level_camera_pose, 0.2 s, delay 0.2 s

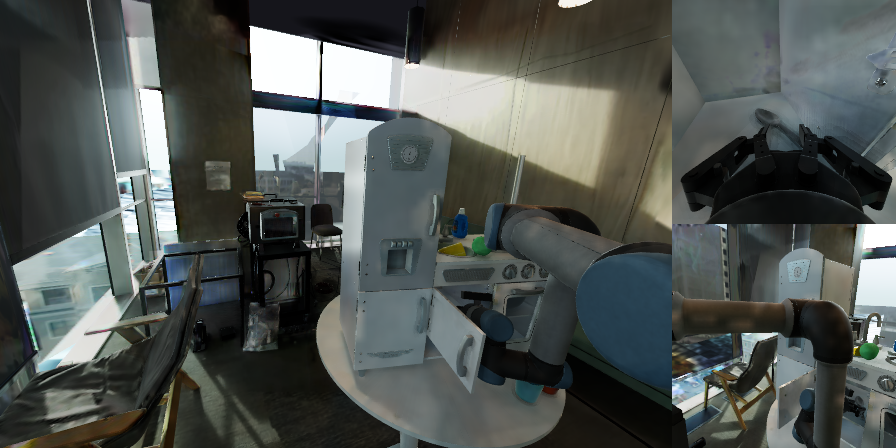R 500 536 883, 14 38 92, 99 0 -15, 46. Camera 754, 1 23 97, 100 -3 0
R625634471514538592599500485046

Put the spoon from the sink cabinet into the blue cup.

R626638476514538592599500485046
